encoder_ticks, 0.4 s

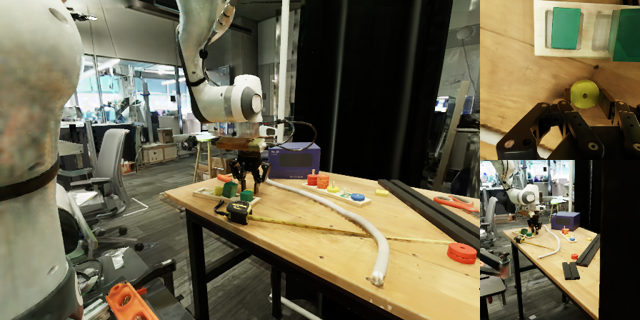R joints 23 28 3 -116 -3 145 5, 543 259 14, 0 0 -100, -37 93 0, 36. Camera 53 -282 267, 63 75 -21, 76 -64 -2
2306,2369,2081,727,2011,3698,2110,36

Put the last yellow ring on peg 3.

2278,2313,2085,736,2007,3644,1997,22
